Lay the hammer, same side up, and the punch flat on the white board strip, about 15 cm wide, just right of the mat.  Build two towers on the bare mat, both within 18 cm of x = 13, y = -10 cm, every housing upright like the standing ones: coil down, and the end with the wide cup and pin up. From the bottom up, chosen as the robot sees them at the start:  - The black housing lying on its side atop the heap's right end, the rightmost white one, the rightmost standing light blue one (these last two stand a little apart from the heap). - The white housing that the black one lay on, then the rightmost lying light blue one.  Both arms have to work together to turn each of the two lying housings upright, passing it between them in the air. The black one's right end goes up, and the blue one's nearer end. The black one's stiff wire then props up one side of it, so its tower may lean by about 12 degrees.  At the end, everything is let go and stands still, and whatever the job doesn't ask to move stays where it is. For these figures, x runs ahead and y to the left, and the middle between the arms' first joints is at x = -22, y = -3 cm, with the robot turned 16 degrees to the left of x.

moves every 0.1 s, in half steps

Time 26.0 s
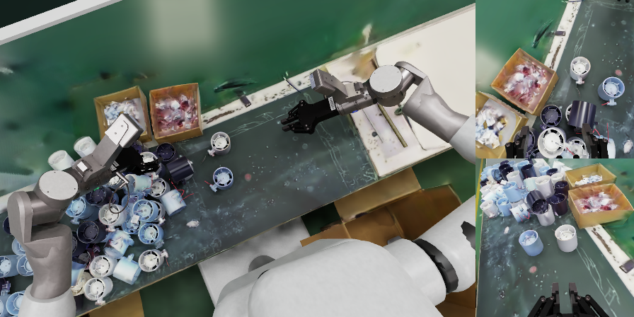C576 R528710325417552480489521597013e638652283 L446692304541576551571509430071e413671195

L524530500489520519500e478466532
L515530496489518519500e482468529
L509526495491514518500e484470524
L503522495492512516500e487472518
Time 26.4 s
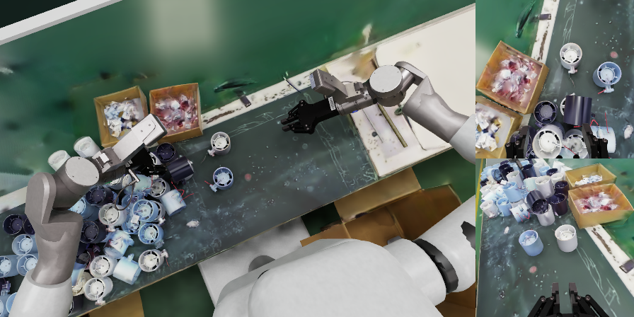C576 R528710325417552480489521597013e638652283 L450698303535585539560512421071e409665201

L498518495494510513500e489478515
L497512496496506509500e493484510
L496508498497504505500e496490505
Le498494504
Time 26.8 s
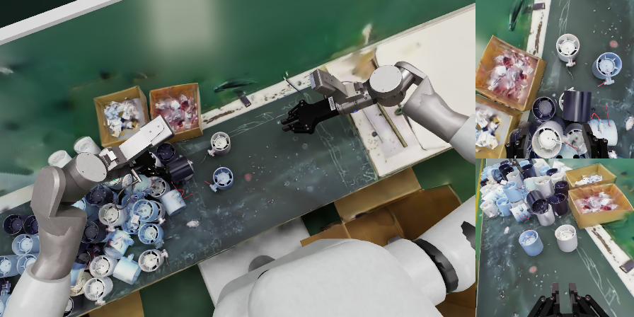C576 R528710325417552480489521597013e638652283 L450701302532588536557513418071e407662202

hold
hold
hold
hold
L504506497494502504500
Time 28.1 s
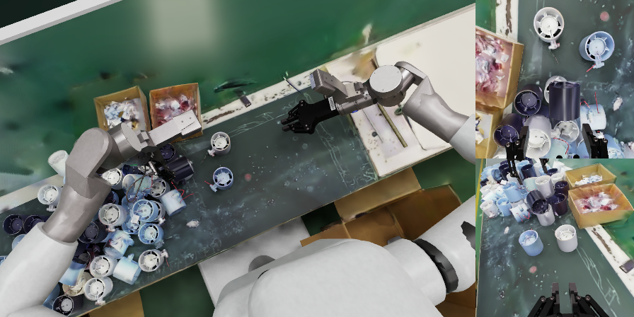C576 R528710325417552480489521597013e638652283 L453708300516598509550500413071e406646221

L505522494478502518500
L506516496483502516500
L504514497484502515500
L505520494479502517500
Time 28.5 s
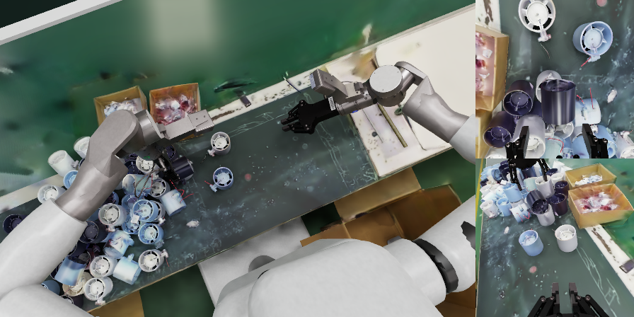C576 R528710325417552480489521597013e638652283 L455712298507600498548495412071e409638231

L504516497484500515500
L498516499491498509500
L500524496493498506500e513482519
L503528495494500504500e513482519
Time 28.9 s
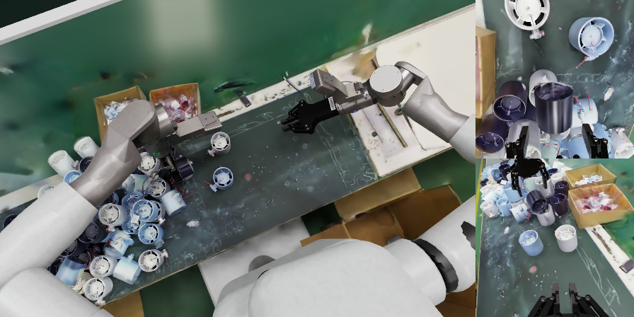C576 R528710325417552480489521597013e638652283 L456717297501599488548489413071e413633239

L496528498497500505500
L496528498
L502522496
L500522496e504492506
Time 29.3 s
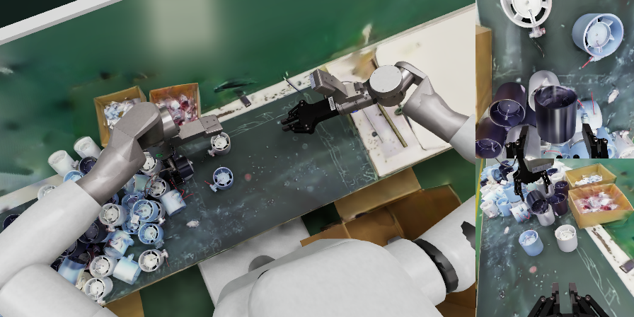C576 R528710325417552480489521597013e638652283 L456721297500599487548489413071e414633240

L500526496e506488507
L496518498
L498518499
L500520500
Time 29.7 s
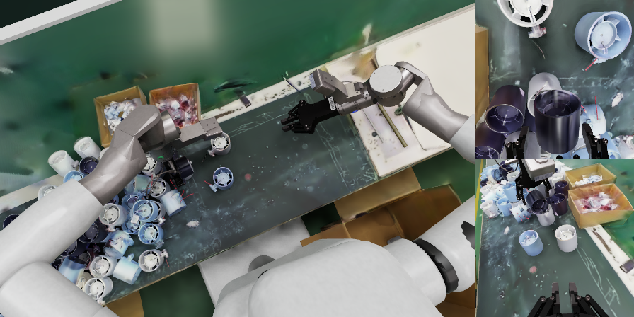C576 R528710325417552480489521597013e638652283 L455725296499599488548490413071e415632241

L502518496e506492507
L504510497500502500470e506486507
L496500503501502503470
L499500502502500501479
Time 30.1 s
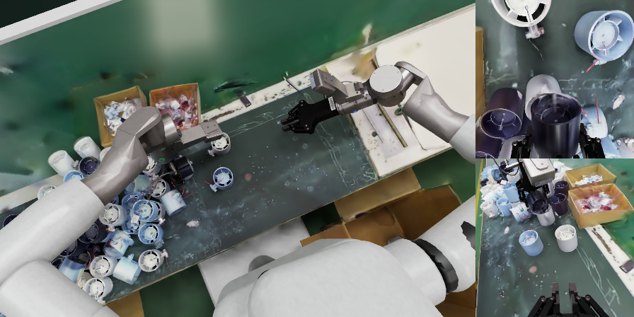C576 R528710325417552480489521597013e638652283 L455727296499599487548489413056e415631241

L502500501500500500485
L502500501500500500485
L502500501500500500485
L500488500
L500476500
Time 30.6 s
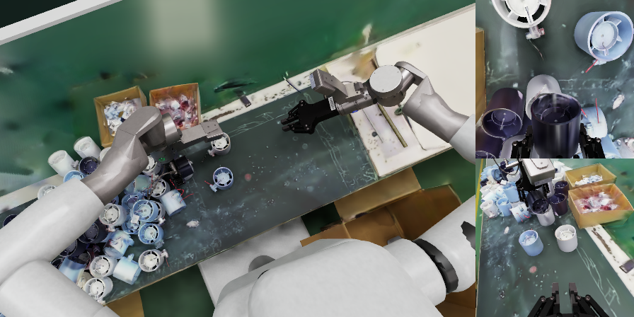C576 R528710325417552480489521597013e638652283 L456725296499599487548489413056e415630241

L500478500
L497478501
L498472499e505460503
L497468501e506452501
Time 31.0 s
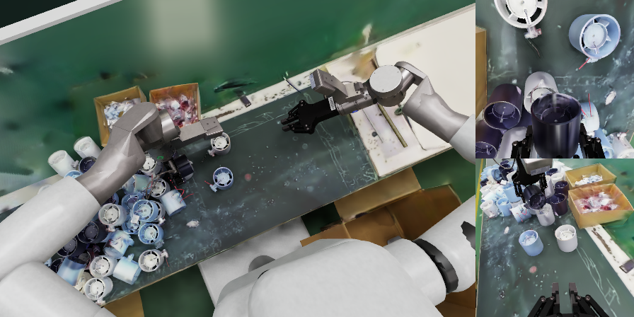C576 R528710325417552480489521597013e638652283 L456721296500599487549489413056e415626241

L494468504
L497476501
L500488500
L498496499e504486502
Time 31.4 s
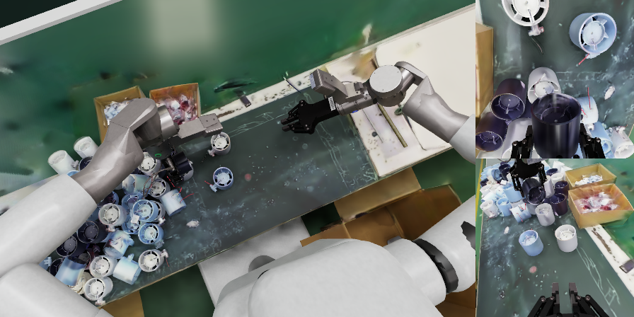C576 R528710325417552480489521597013e638652283 L456717296499599487548489413056e416621241

Le504488502
L496498503
hold
hold
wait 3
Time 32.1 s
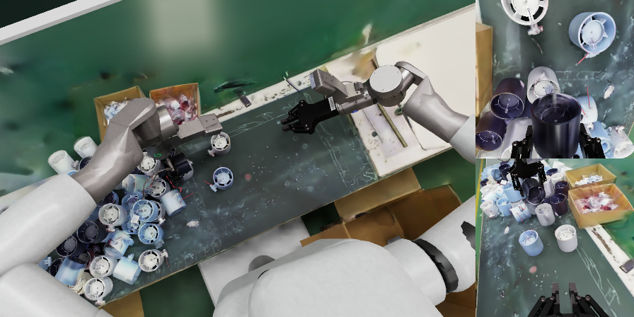C576 R528710325417552480489521597013e638653283 L456717296499599488548490413056e416620241

R496498500502498501540 L511496505504500495490
R490496498503496504540 L522492510508500488490
R492498498501496503540 L521492508506500487490
R492500498501496503527 L521494508506498487490
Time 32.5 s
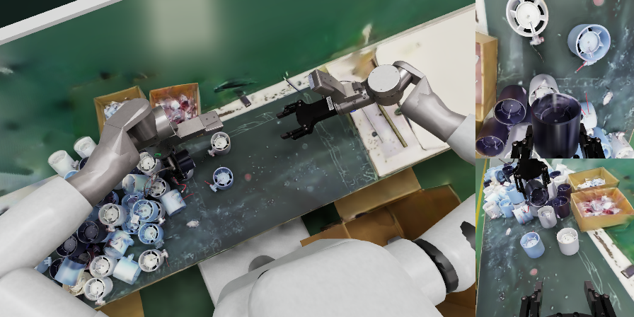C576 R526709324417551478487520597060e637654283 L459715298505600492548490413056e415621239

R489498499502496505515 L525492512509498485490e490500484
R487496498502496505506 L528492511510500483490e489500481
R487498498501496503500 L521490512511500485490
R484496497502494505500 L525492512512498484490
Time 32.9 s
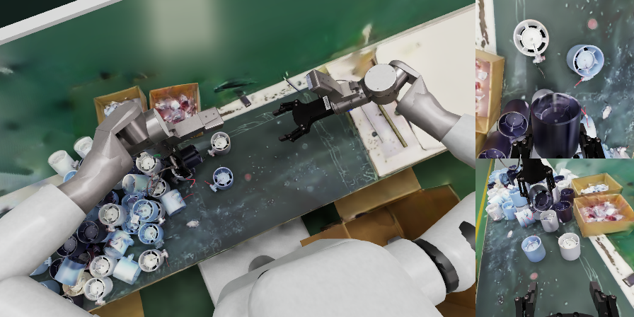C576 R524709324416548476484518597070e635656284 L463714300514599498547492412056e413622236

R482496496501492507500 L530494512511498481490
R481496498503492508500 L530496512512498479490
R483496499504494506500 L524496509510498483490
R481494498502494505500 L525498507510498483490e488512479
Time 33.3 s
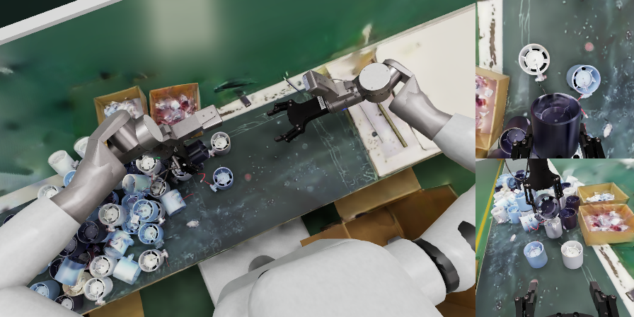C576 R520708323415544472477516596070e632660286 L469712303528596508547493412056e409627231

R478494496503492508500 L528498511512498479490e489516477
R475492497502490510500 L524500511512498479490
R483496499502494505500 L515502505509498486490
R480496500504494506500 L519502507509500485490
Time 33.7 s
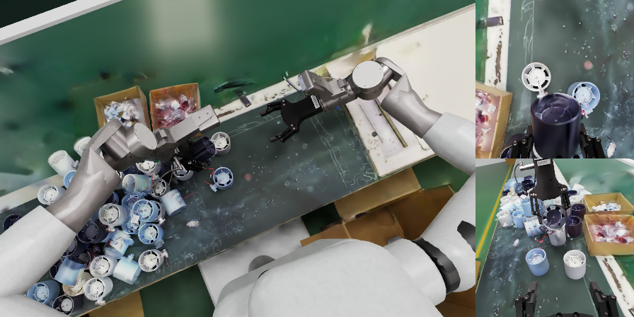C576 R517706322414540469472514595070e629663287 L473712305538591515547495412056e407629228

R478494496503490508500 L526502510513500477490
R476494495502490510500 L524504509513498477490
R474492499502492510500 L523506507513496477490
R475494497503492508500 L524504509513498477490
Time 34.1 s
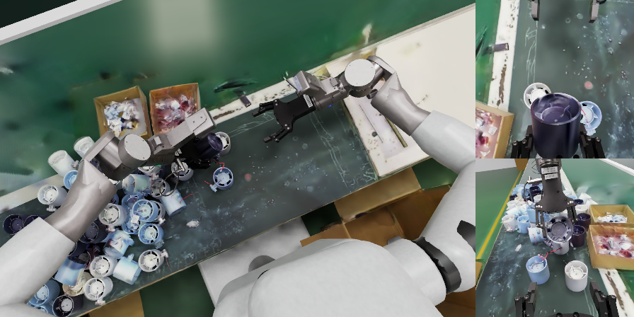C576 R512705322414536464465510593070e625667289 L478712308551582524547497412056e405635223

R475494497503490508500e480502519 L521506508512498479490
R483496499502494505500e487494518 L513506506509498486490
R487496500502496505500 L511506505506498487490
R487496500502494505500 L514502507509498486490
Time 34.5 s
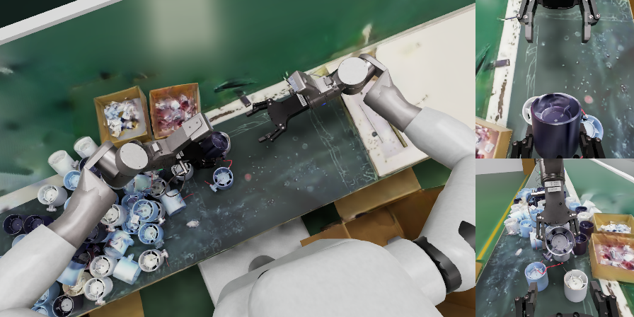C576 R508704321414532459459506591070e621668292 L483713310561573531546498411056e405639220

R486496498502494505500 L512504508509496486490
R487496498502496505500 L511504505506498487490
R488498497503496504500 L511504505506498487490
R492500498e494490513 L505502504503498493490
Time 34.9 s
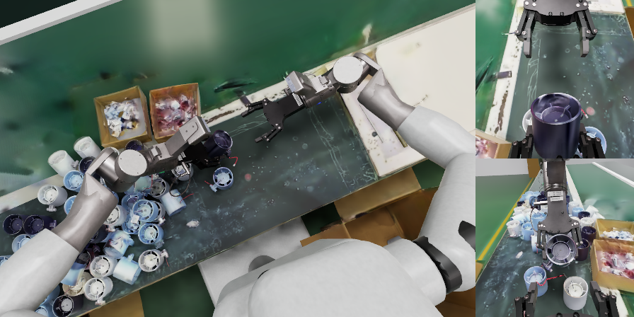C576 R506703321414530457456504590070e619670293 L485713311567566535547499412056e405642219

R494498499501496503500e496486514 L505504504503498493490
R496500503 L506500505506498492490
R496500503 L507504503504498491490
R494498499501498503500 L506502505504498491490
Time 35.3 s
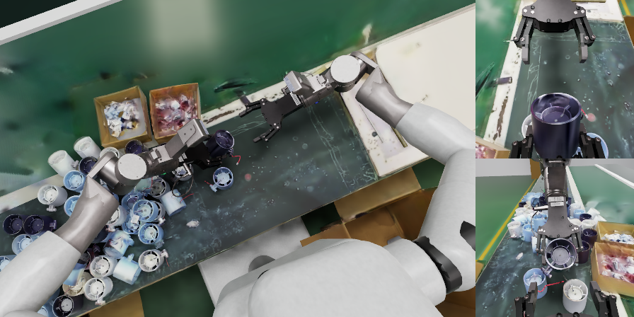C576 R504703320415528456455502589070e618668295 L487713312570561537548499412056e405644218

R494500499 L506502507504498491490
R495500497501498503500 L506502505503498493490
R495500497e495488511 L508504506505498494490
R496500500500496500500e496486514 L509502504505500494490
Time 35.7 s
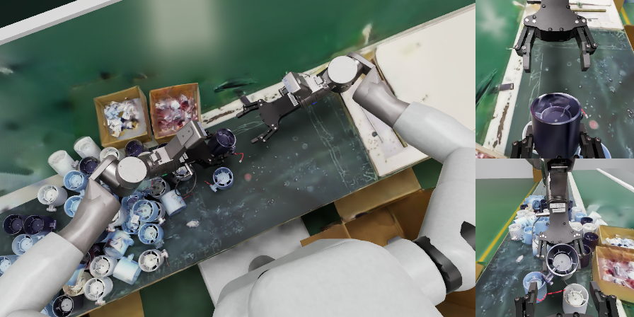C576 R503702320415527455453501588070e617668296 L488713313573556540548500412056e405646218

R496500503502496501500 L507504503503500493490
R495498502 L506502505504500491490e503520495
R495498497501498503500 L507502503504498491490e503522495
R494498499 L507502503504498491490
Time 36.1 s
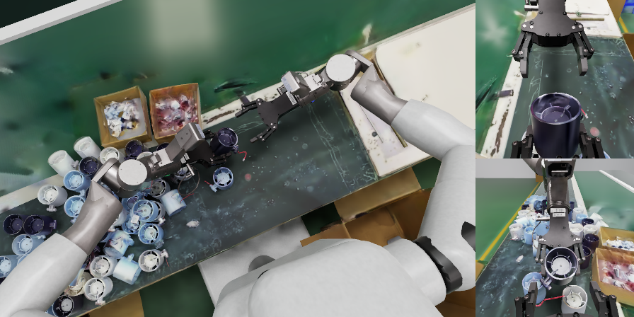C576 R502702320416526453452500588070e616667297 L490714313576551542548500412056e406649217

L504502502
Re498490508
Re501490507
R503502504
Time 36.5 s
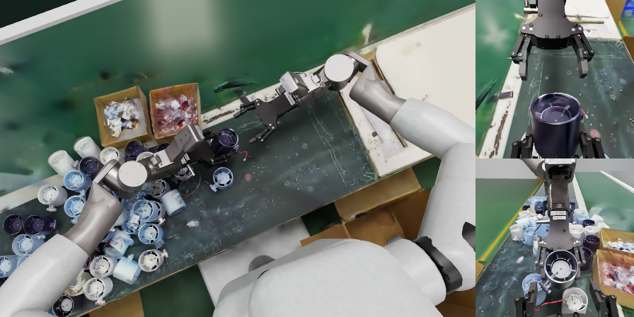C576 R501702319416526453451500587070e615667298 L490714313577549542548500413056e406650217

R503502504
hold
R486508491
R469514481504502502500
R461516470
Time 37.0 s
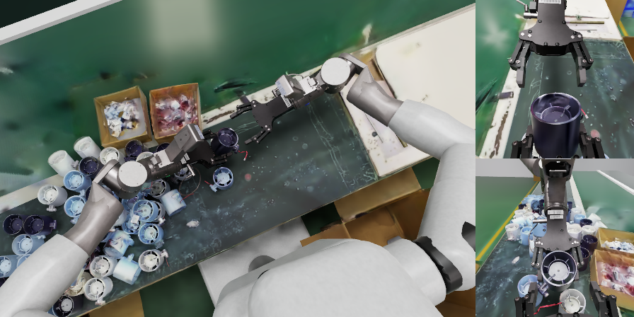C576 R499703319415527455453498588070e615667298 L490714313577548542549500413056e406650217

R467512471
R476508480
R481508484
R480508486
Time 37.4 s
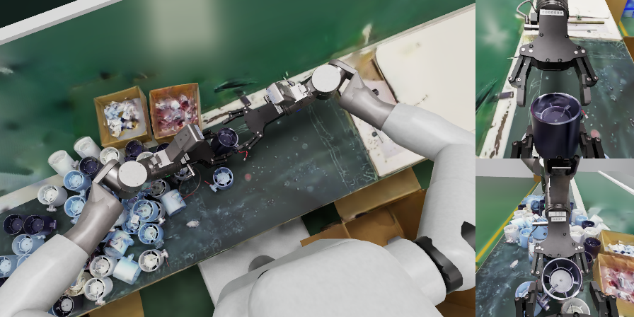C576 R493705315415526455452498588070e612669298 L490714314577548542549500413056e406650217

R482506487
R487504490e495494506
R491504491e497492507
R493502492
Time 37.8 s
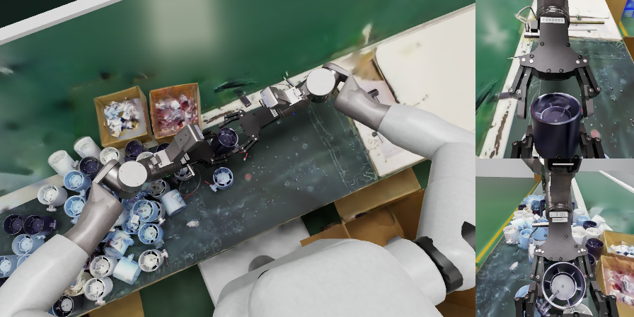C576 R491706314415526454452498588070e611669299 L490714314577548542549500413056e406650217

R492500494
R490500493
R488502492
R490502493
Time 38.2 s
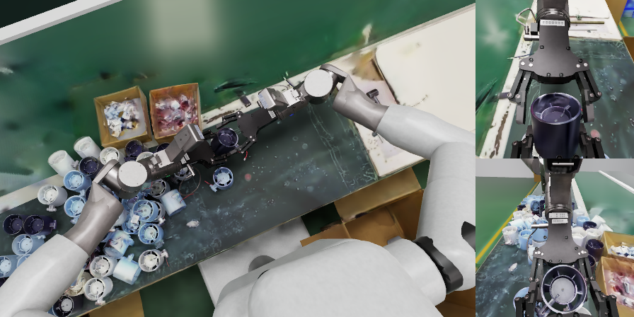C576 R489707313415526454452498588070e611669299 L490714314577548542549500413056e406650217

R495500496500500500471
R499500497500500500471
R499500497500498500480
R499500497500500500485
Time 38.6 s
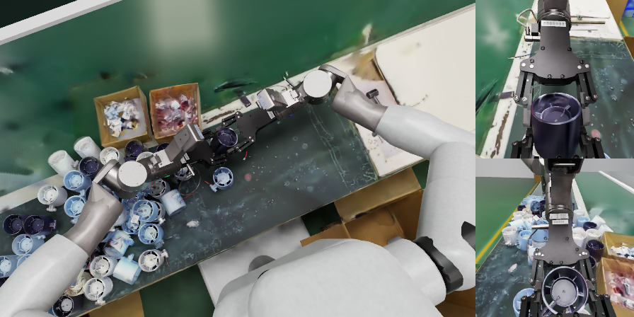C576 R489706313415526454452498588056e610670299 L490714314576548543549500413056e406650217

R499502497500500500485
R499500497500500500485
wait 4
L500500500500500500515
L500500500500500500515
L502500501500500500512
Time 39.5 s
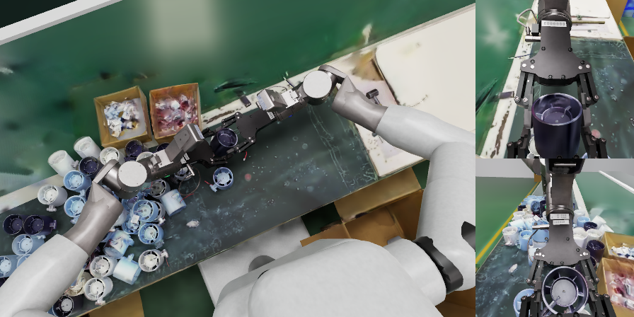C576 R489706312415526454452498588056e610670299 L490714314576548543549500413068e406650217

hold
hold
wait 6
R517512510
R534522518
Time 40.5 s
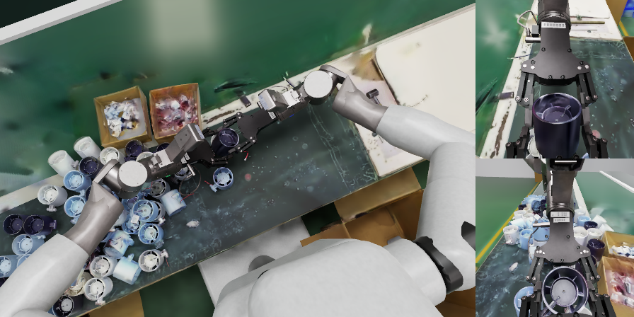C576 R491708313415526454452498588056e611669299 L490714314576548543549500413070e406650217

R547534527507500490490
R554538532511502481490
R539526525509502486490
R531522519513500482490
